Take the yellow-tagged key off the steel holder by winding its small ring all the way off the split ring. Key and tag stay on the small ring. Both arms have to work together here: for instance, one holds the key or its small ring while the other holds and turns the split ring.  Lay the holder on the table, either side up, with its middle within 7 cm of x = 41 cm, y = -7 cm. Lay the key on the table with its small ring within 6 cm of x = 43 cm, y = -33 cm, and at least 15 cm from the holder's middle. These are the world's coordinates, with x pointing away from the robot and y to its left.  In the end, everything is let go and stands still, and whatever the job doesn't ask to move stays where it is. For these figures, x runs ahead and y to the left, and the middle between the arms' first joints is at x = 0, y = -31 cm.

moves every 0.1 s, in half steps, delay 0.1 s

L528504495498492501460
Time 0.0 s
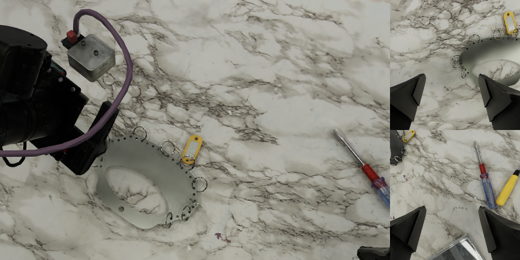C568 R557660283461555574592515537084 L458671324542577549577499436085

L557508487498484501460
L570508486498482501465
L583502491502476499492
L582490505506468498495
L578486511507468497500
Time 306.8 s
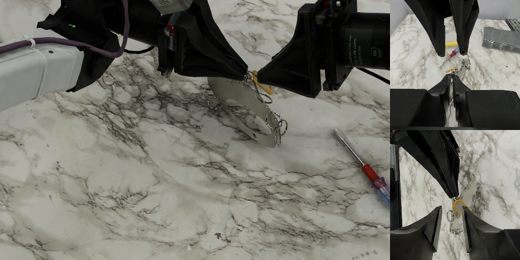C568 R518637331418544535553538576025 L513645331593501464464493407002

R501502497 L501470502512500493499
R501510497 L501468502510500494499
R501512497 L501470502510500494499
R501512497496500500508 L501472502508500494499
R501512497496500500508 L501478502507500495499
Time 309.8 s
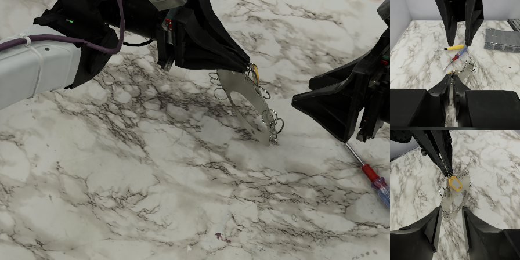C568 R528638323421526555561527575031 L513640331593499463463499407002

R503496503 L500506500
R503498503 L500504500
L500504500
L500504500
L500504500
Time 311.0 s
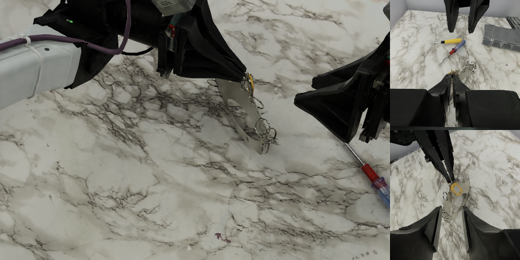C568 R529637321422525557562526574031 L513646331594505466467491406002

R501500497502502499500 L491458495514486503499
R501500497 L491460495515484505499
R498500496503504501500 L491468493513484505499
R498500496 L492472492512484508499
R497500497 L494476490510482509499
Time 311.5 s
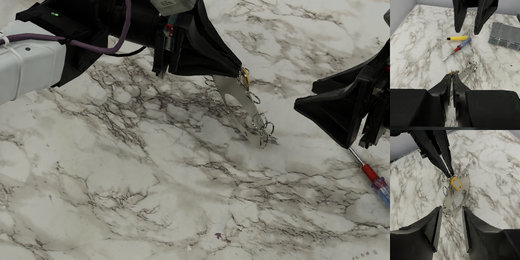C568 R529638320422525558563525574031 L511644332596510474475493403002

R497496497504504500500 L494476490511482511499
R495496498 L493474488511482511499
R494498496 L492472490513480510499
R493496499504502500500 L489472489511480511499
R492498497504504500500 L489474489512478512499
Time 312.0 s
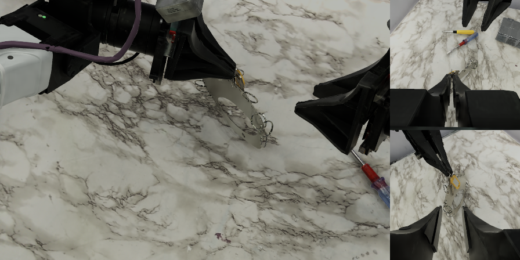C568 R529636319423523560564524573031 L509644331597519486487492401002

R491500493 L490472491512476514499
R487498495504504500500 L490472491511474515499
R484496494506502500500 L488472492511474515499
R480498493506502500500 L486474493509472516499
R478498494506502500500 L484476494508470518499
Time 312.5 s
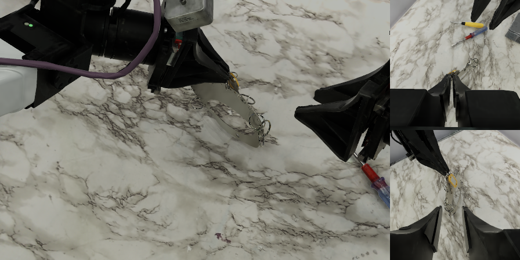C568 R528636317425522562566523572031 L507643329595532502504493400002

R478498494506502500500 L484476494508468518499
R479498496506504500500 L482474494506466519499
R480498493506504500500 L481474495504464520499
R478496494506504500500 L480474498502462521499
R476496495506504500500 L478472498500460522499
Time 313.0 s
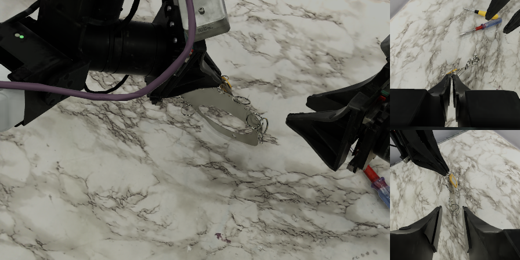C568 R526636315426520564567521571031 L505644328588545517521496402002

R476496495506504500500 L478468500500458520499
R474500496506504500500 L480458504500456520499
R474500494506506500500 L482448508501454517499
R474500496507506501500 L482444508498452516499
R472500496507506501500 L477448507493450514499
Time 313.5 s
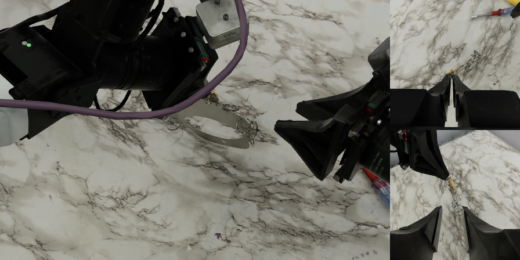C568 R521635312428518567569518570031 L501645326570563533546496411002

R473498498509506501500 L474454506488450514499
R471500497509506501500 L474462506483450511499
R471500497509506501500 L476472506481450512499
R471498497509508501500 L477486503477450512499
R470498500508508499500 L477492501473450513499
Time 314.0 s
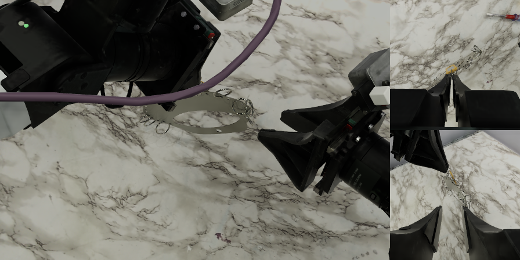C568 R517636310430515569571516569031 L497641327553574542568493427002

R470500500508508499500 L476492499472450512499
R470500500511508500500 L476488499473450509499
R470504500509508501500 L473488498473452507499
R470504502509508501500 L472490496472452505499
R469502504509508501500 L471490497471452503499
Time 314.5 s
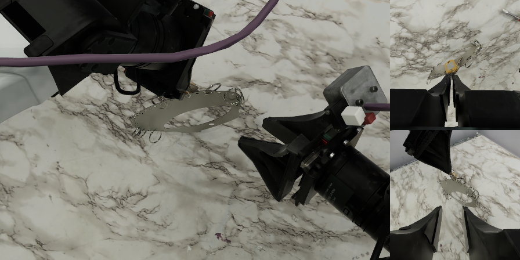C568 R511637308432513572573513567031 L494641326537585539585487449002

R469500504511508500500 L469492498470454502499
R469502504511510500500 L466492501472454501499
R467502503511510500500 L468490500471454499499
R467500505509510501500 L472490496472456496499
R470500506509508501500 L476490495472458494499
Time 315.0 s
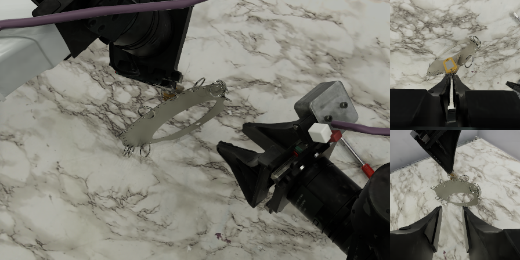C568 R506638307434511574575510565031 L489641327526591532595482473002

R473500507509508501500 L475492493474460494499
R473506507508508499500 L477492492473462492499
R470512506508508499500 L479492491474464489499
R468514507506508500500 L484490492476466488499
R472518510506508500500 L486490493478468488499
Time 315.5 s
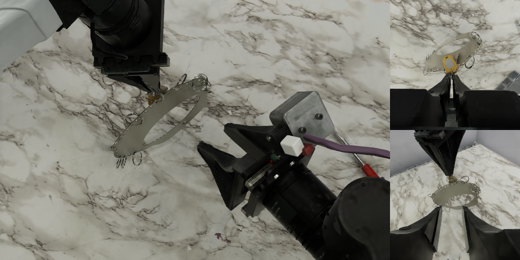C568 R500636306436506577577507564031 L484642326522595521598478500002

R472522512506508498500 L489490494479470487499
R473528513504508498500 L490490496480470484499
R471536514501508497500 L490492496480472484499
R473538513500508496500 L488494492479474487499
R474538515500508496500 L488494488480474489499
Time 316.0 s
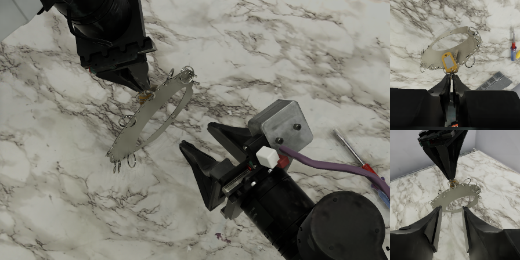C568 R496636307438503578579505562031 L481642326524596515595473517002

R476536514502508495500 L489492485483476490499
R476536514502508495500 L489492485483478490499
R476534514502506495500 L488488486484478492499
R478532514502506495500 L488482488485480491499
R478532516502506495500 L488482488487480490499
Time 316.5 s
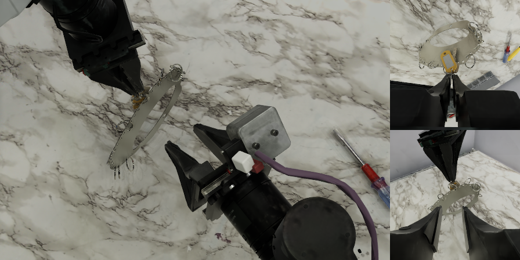C568 R492638307441502580580505559031 L478644326525596509591473533002

R478530516502506495500 L489484485487482490499
R478528516502504495500 L489486485487482490499
R478526516505504496500 L489480485489484489499
R478522516505504496500 L490476487491484489499
R476520516505504496500 L492474486493484488499
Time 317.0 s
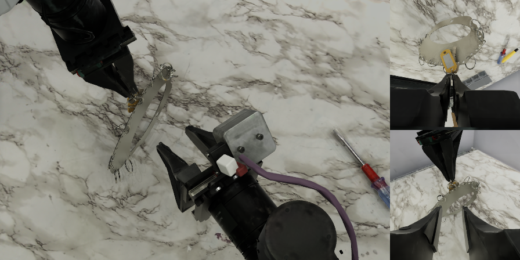C568 R490640307442502581581504558031 L476645326527596503587475543002

R476518516505504496500 L491472484494486490499
R479516517505504496500 L493470483495486489499
R478514520505504496500 L495470487495488489499
R478512520507504495500 L492472486495488489499
R475510523507504495500 L493472488495488489499
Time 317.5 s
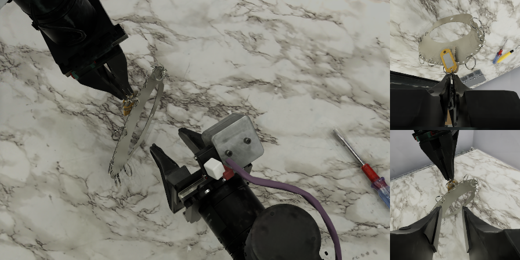C568 R488642308443502582582503557031 L475645325528596501583475549002

R473506524507504497500 L493474488495488489499
R479504522507502497500 L497472488498490490499
R482504520506502498500 L500472489500494489499
R486504519506502498500 L502472488502496490499
R488504518506502498500 L502472490502496490499
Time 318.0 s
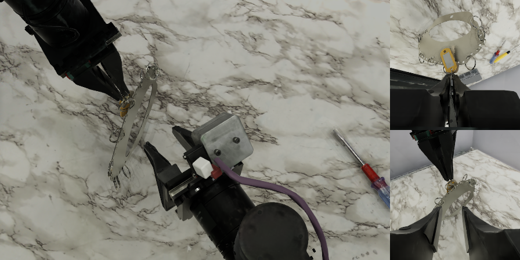C568 R486642309444502583583502556031 L474646324530595499581476554002

R485504517 L501470493505496491499
R487506516 L503472497505498491499
R488506514 L502482499504498494499
R492504506 L503496501
R497496503 L503506503
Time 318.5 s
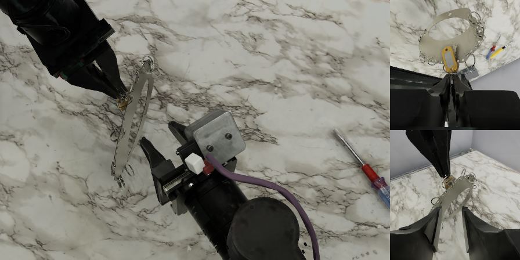C568 R485644311444501583583501556031 L474641323534594502579471555002

R498494501 L501508502
R500496500 L501506502
L501504502
hold
hold
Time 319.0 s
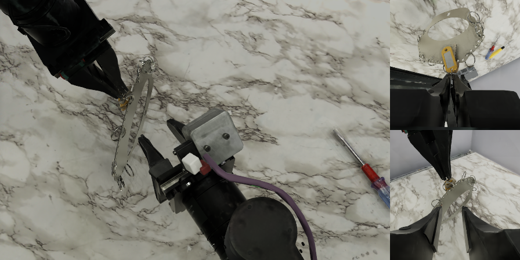C568 R485643311444500583583500556031 L474641323534594502578471555002

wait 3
R492504506
R482508514
R474512522
R471516523
R472518522
R473514524
R478510524
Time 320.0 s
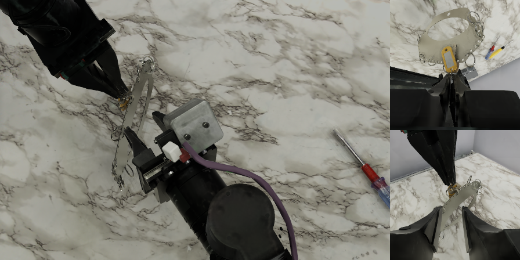C568 R479644315444500583583500556031 L474642323534594502578471555002

R484508524
R488508522
R491508519
R492512516
R493516514494500496500
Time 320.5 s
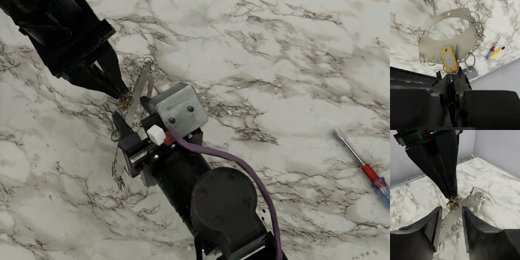C568 R476643319444497583583500556031 L474642324534594501578471555002

R491518515492500497500
R490518513492500497500
R493520509494500496500
R495522504494500496500
R498522501494500496500
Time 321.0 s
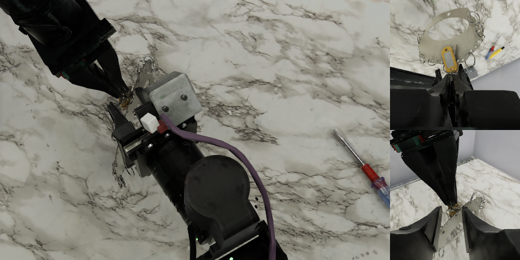C568 R475643321444498583583500556031 L474642324534594502578471555002

R498518501494500496500
R500516500495500498500
R500516500495500498500
R500514500
R500512500
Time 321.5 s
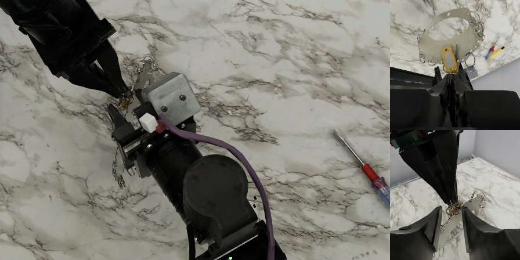C568 R475645321444500583583500556031 L474642324534594502578471555002

R500508500
hold
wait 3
R501494502
R503490501
R503488501
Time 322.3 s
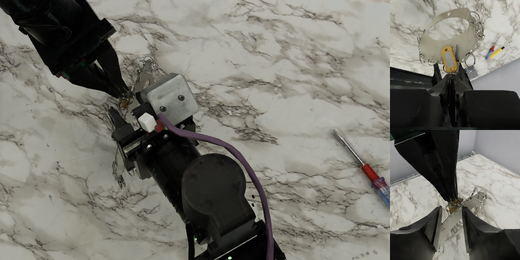C568 R475645321444501583583500556031 L474642324534594502578471555002

R504486500
R504486500
R504486500
R504484500
R504484500
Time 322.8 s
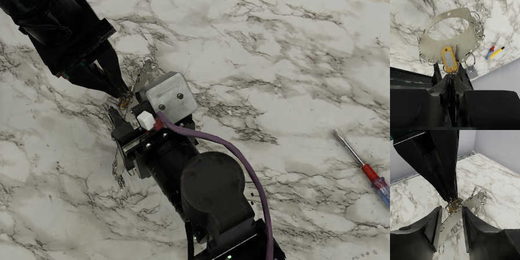C568 R474646321444502583583500556031 L474642324534594502578471555002

R504484500
R504482500
R504484500
R504484500
R504484500
R504484498
R502484499
R501484497
R502486499
R502490499
R500496500
hold
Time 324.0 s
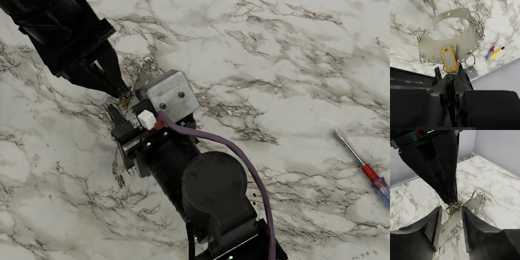C568 R475644321444500583583500556031 L474642324534594502578471555002

hold
hold
R501502502
R503502501
R503502501500500500493
R501502502499500498493
R501502502499500498495
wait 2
